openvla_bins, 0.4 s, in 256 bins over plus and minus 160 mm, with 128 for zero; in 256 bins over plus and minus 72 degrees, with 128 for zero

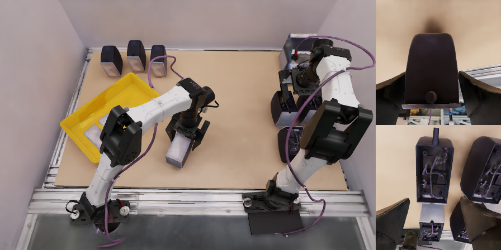R 396 -100 832, -1 20 98, 100 -7 3, 85. L -16 65 834, -5 57 82, 92 35 -19, 79. Camera 842, -1 -47 -88

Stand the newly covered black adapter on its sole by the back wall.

128 127 128 128 128 128 241 128 128 128 128 128 128 231
